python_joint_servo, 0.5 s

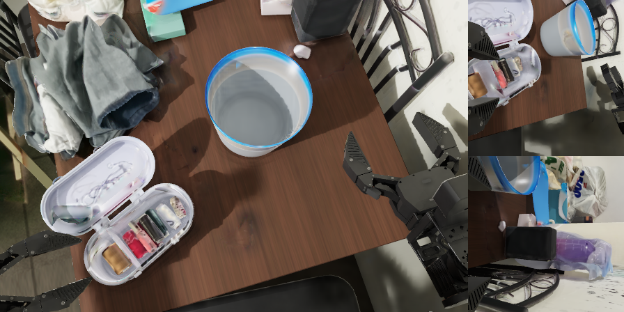R joints 49 -9 -6 -147 -10 17 3, 376 -243 141, 96 11 -27, 11 -99 0, 108. L joints 71 60 46 -125 28 -11 -57, 240 249 125, 20 -79 -58, -98 -14 -15, 52. Camera 159 29 777, 29 -5 -95, -18 -98 0
right.servo_j([0.863, -0.149, -0.108, -2.557, -0.171, 0.293, 0.045])
right.gripper.move(0.108)
left.servo_j([1.244, 1.045, 0.805, -2.183, 0.488, -0.192, -0.989])
left.gripper.move(0.052)

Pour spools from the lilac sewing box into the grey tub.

left.servo_j([1.184, 1.381, 0.757, -1.999, 0.539, -0.304, -1.179])
left.gripper.move(0.032)
